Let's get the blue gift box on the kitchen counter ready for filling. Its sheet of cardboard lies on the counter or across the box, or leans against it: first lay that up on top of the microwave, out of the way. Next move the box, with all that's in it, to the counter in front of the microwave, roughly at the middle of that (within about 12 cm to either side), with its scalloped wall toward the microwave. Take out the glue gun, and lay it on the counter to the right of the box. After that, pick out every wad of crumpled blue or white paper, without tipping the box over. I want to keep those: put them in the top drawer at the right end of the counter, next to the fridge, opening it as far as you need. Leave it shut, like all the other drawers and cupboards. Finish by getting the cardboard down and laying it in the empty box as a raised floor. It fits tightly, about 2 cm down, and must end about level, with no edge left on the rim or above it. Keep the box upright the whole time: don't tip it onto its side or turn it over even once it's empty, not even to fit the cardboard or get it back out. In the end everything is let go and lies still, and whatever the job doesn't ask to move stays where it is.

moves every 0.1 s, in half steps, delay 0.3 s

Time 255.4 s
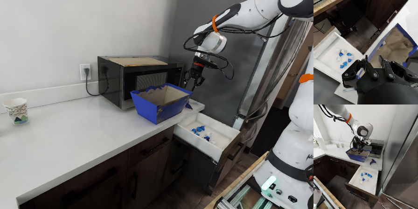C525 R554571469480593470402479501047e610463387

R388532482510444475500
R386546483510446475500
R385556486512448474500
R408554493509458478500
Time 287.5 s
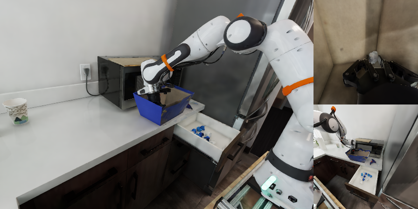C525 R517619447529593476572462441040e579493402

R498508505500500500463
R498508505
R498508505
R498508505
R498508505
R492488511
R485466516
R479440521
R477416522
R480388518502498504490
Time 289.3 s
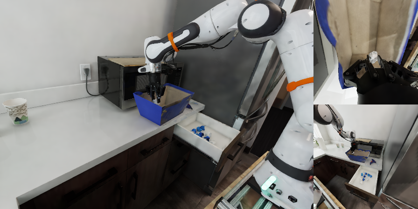C525 R510587458515598490575482436037e588479395

R519464469500494509490
R513484472496494506490
R508490474495494504490
R505488478495496504490
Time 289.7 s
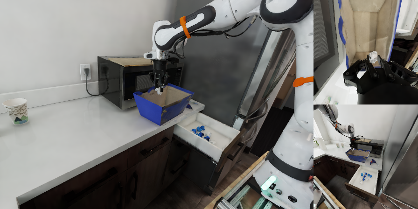C525 R513574458508600497576492435037e595470388

R503484479495496504490
R505482482495496504490
R505484487
R506490493
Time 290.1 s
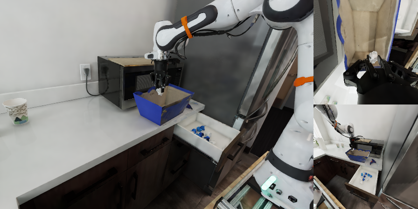C525 R513575457508600496576492436037e596469387

R503496496
hold
R500504500
R498504501
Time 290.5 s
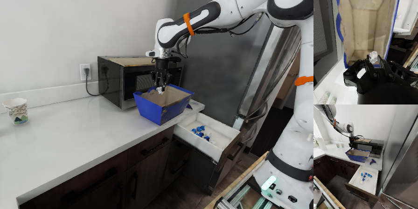C525 R514572455506600495578492437037e597467386

hold
R497502504
R497502504
R497502504
R496502502
R496502502
R496502502
R496502502
R496502502
R496500502
R496500502
R496498502
hold
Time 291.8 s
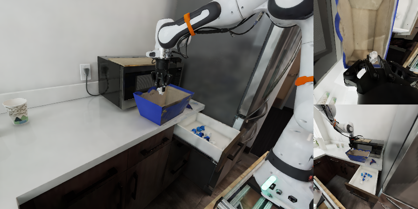C525 R514573455506600494578492437037e597467386

hold
hold
hold
hold
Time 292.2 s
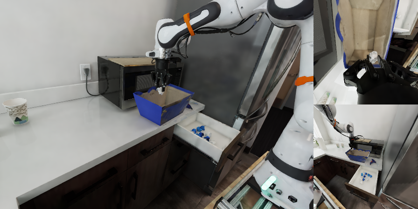C525 R514573455506600495578492437037e597467386

hold
R526496512502510499490
R552492526502518499490
R598484549502532499490
R636476564503544501490
R662470567504552500490
R670470561504556500490
R666478547507556501490
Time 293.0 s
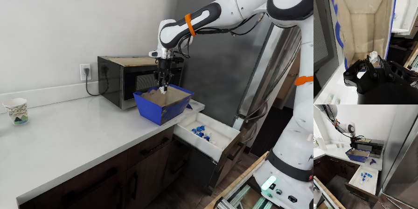C525 R520572461505600494572492431037e599467387

R658488540507556501490
R651502530507556501490
R646514528508556503490
R641528522508556503490
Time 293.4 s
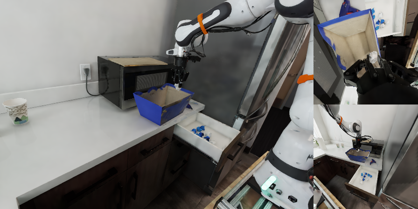C525 R547569475504600493549492413036e607463386

R638538516508556503490
R634550507508552503490
R631558500508550503490
R626570491507548501490
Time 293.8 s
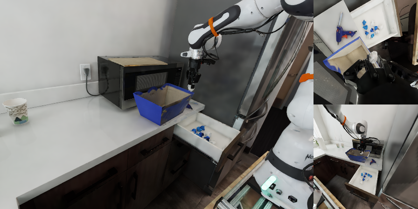C525 R566572481503600494527493404036e613461385

R623580484507546501490
R619594475507546501490
R613606468508546503490
R611622463507546501490
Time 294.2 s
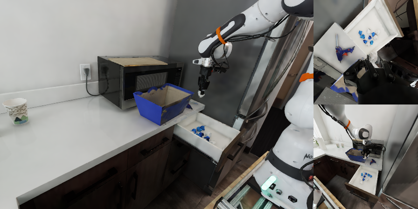C525 R586581484502600494503494400036e616461386

R609632459507546501490
R606638458506546499490
R607640460508544498490
R605640461508544498490
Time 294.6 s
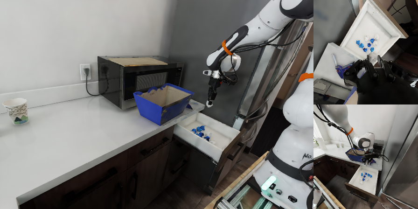C525 R603597480500600496481496402036e619462389

R605640464506544499490
R589642469505538497490
R572646475505528497490
R543646484506516499490
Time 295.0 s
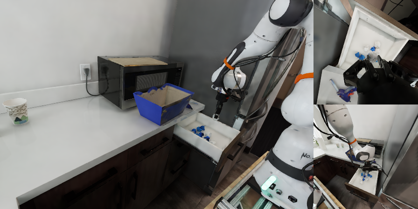C525 R619618475499600497460497408036e619468398

R522646494504506500490
R509620505
R505594511
R504556514506500499515
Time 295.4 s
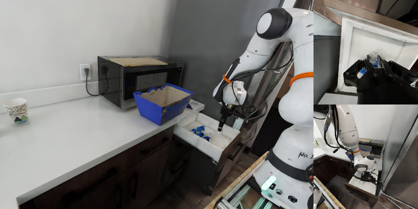C525 R629640470499600498447498415036e621479411

R506524513506500499515
R507504510506498499515
R506494508506498499509
R507492506
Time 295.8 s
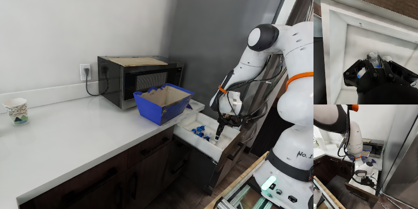C525 R629654470499600497446497416039e622490420

R507494501
R508494498
R506496495
R503496492
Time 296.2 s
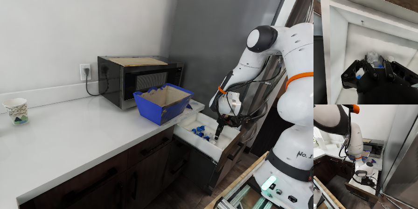C525 R629655472499600499446499416051e623491421

R500496491
R497496495
R498494496
R499494498
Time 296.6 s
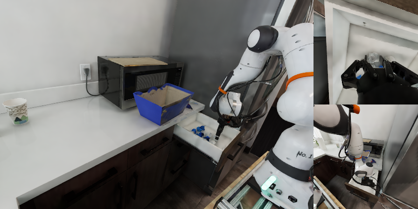C525 R630655472499600500447500415051e623491421

R500494500
R500494500
R500494500
hold
hold
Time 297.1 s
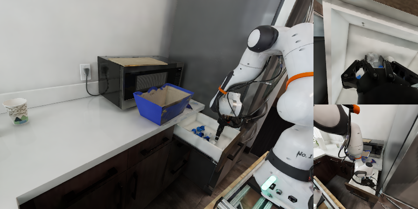C525 R630655471499600500447500415051e623491421

hold
hold
hold
R500472500
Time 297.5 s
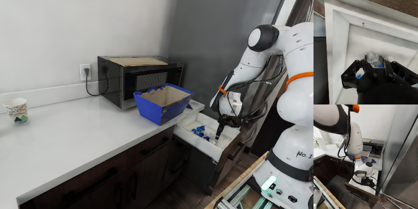C525 R630654471499600501447500415051e623489420

R500442500
R506398488498502501460
R511364473497502499460
R527366432500508496460
R542382392504514494462
R555408354505520491472
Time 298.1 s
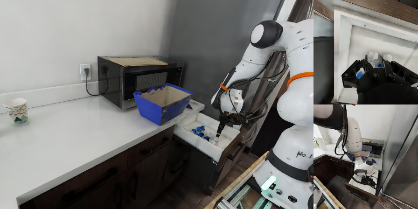C525 R631647472499600502446501416043e623485416

R566426336506524490481
R566442340511526490491
R561450349513526490500
R544478386510522493500
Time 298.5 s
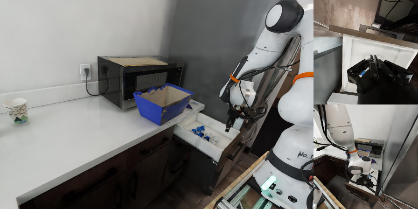C525 R640630456503600503440504420000e625469401

R530506419509516496500
R515546462508510498500
R510578489506508499500
R504594503503506501500
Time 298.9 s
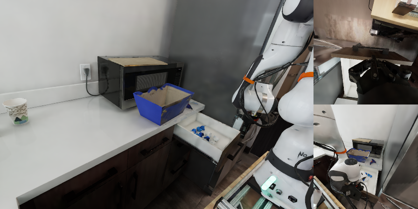C525 R648626435507600506433510427000e629463393

R498602510
R493582519
R494558525
R493536528
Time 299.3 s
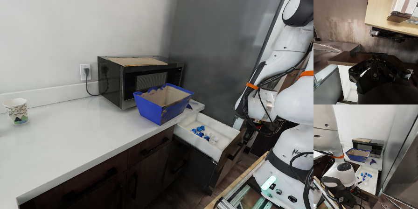C525 R650633430509599508432512428000e634467398

R495522527
R494516525
R495514522
R496514515
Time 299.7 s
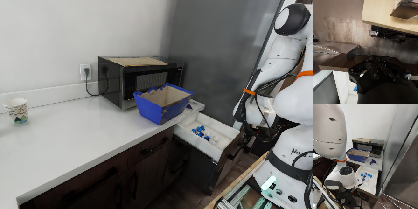C525 R650640430508599507431511428000e636474406

R498512510
R500508504
R499504503
hold
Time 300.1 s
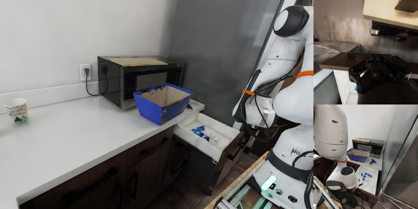C525 R649641433508599508430511429000e637475408

hold
R499496498
R499496498
R499496498
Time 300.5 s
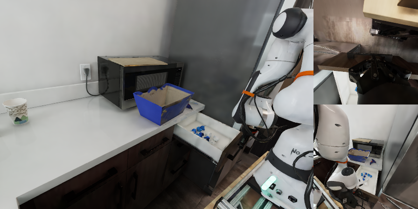C525 R649642433508599508430511429000e637476409

R499496498
R499496498
R499496498
R499496498
R499496498
R499496498
R499496498
R499496498
R499496498
R499496498
R494496505
R485496511
R480498518
R475500523
R474500525
R475502527
R474504530
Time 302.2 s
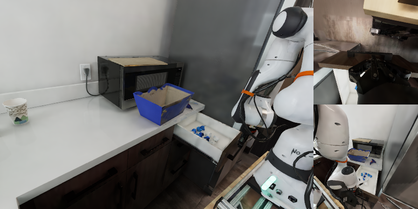C525 R647641435507599510431512429000e636475408

R473506533
R463506544
R450506557498500501500
R439506567501500502500
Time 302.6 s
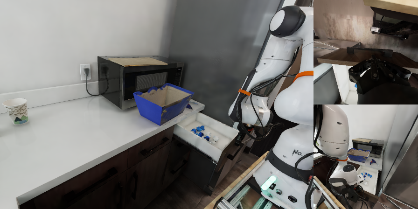C525 R644641437508599510431513429000e632475408

R431506575502500504500
R423510585503500507500
R416514593505500511500
R411518597508500512500
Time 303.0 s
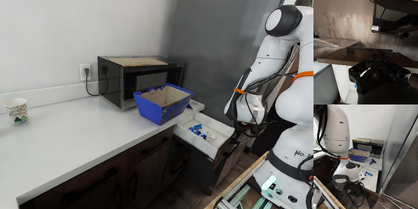C525 R638640443507599511431513429000e627475408

R407522602509500514500
R405526603509500514500
R405528603508500516500
R405530603508500516500
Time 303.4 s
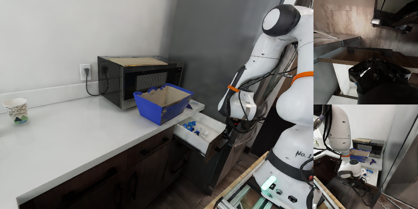C525 R627640454503599515431513428000e625476409

R405534603508500516500
R407536602509500518500
R408538599509500520500
R411540597513498523500
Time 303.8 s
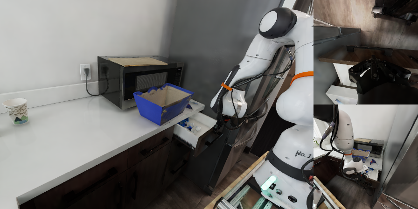C525 R614640466497598521431513428000e624480413

R415542596516498525500
R417544595522500527500
R418546594523500529500
R419546591522500527500
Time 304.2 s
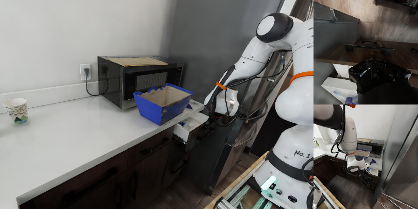C525 R604641476489596525432511428000e626484416

R420544589520500528500
R433538578515502522500
R443532567510504515500
R452528558504504509500
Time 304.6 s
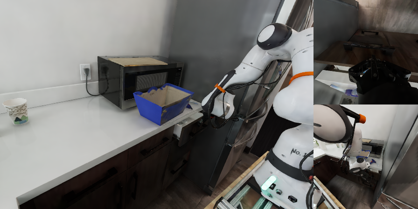C525 R594643486477591535432510427000e634493422

R454524553503504505500
R457522549
R456522547
R467524538
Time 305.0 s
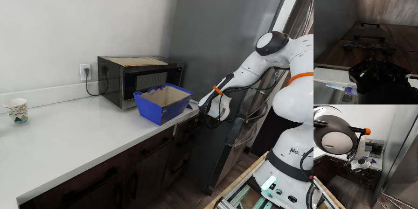C525 R586645494471587539431509428000e636500426

R476524529
R483526521
R490526516
R493526512
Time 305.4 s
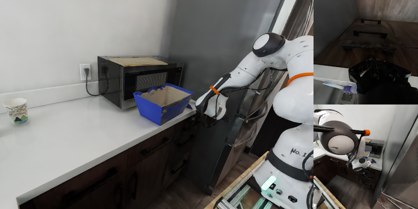C525 R582644498470586540431510428000e634502427

R493526512
R493524512
R494518510
R494514510
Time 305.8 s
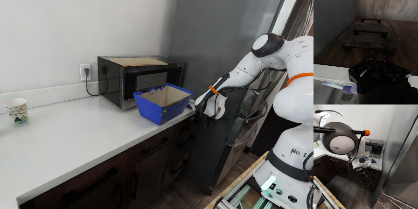C525 R582645499470587540431509429000e633503427

R493508508
R493504508
R493500508
R493498508
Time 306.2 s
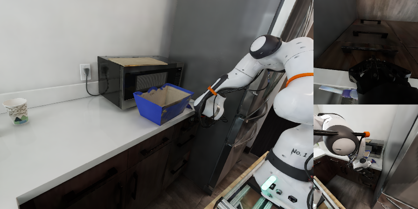C525 R582648499471587539430509429000e632504428

R493498508
R493498508
R509482491
R527468472
R551438445501498502540
R574406418501498502540
R564368410496504500537
